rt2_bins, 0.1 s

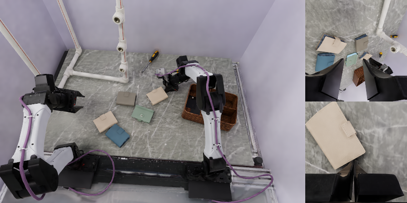R 444 -93 19, -6 69 -72, 100 9 1, 0. L 236 300 181, 54 -6 -84, 83 -9 55, 44. Camera -180 -46 910, 52 2 -85, 7 -100 2

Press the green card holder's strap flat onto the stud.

0 125 132 128 128 128 128 255 128 128 128 128 128 128 127
